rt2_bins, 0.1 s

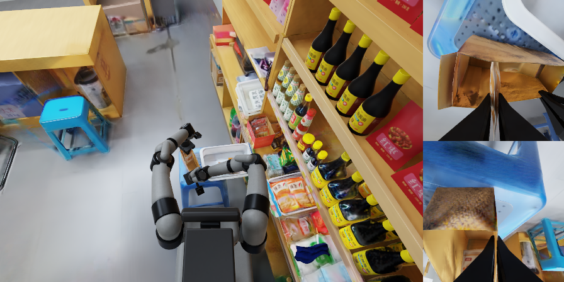R 386 128 68, 43 22 -87, -46 89 0, 2. L 506 153 143, -9 -3 -100, -73 -68 9, 8. Camera -197 -15 1306, 56 2 -83, 0 -100 -2

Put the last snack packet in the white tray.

0 128 128 128 128 128 128 255 125 126 143 125 137 134 241
